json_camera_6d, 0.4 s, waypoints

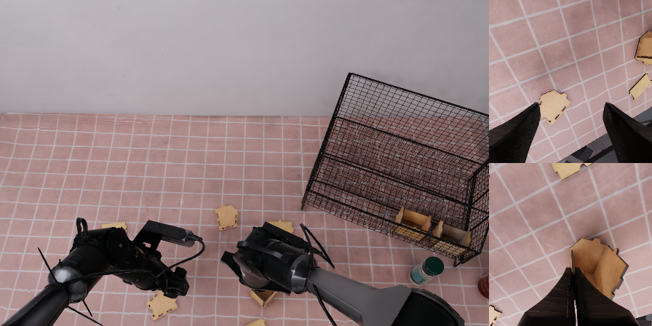R 23 237 877, -1 47 88, 90 39 -20, 2. L -151 235 849, 30 49 82, 89 16 -42, 69. Camera 939, 1 -47 -88
{"right": {"position": [0.023, 0.237, 0.877], "rotation": [0.435, -0.792, 0.429, 0.900, 0.388, -0.197], "gripper": 0.002}, "left": {"position": [-0.151, 0.235, 0.849], "rotation": [0.335, -0.855, 0.396, 0.895, 0.156, -0.419], "gripper": 0.069}}

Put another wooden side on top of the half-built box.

{"right": {"position": [0.023, 0.237, 0.877], "rotation": [0.432, -0.793, 0.429, 0.902, 0.386, -0.195], "gripper": 0.000}, "left": {"position": [-0.166, 0.271, 0.879], "rotation": [0.852, -0.462, 0.244, 0.523, 0.747, -0.411], "gripper": 0.070}}
